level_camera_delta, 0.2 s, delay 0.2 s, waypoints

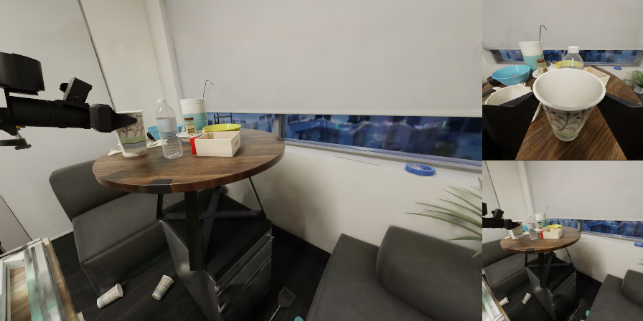R -336 44 478, 57 22 79, 81 1 -59, 79. Camera 190, -2 36 93, 100 5 0

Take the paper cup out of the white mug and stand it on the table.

R504541494499498500499
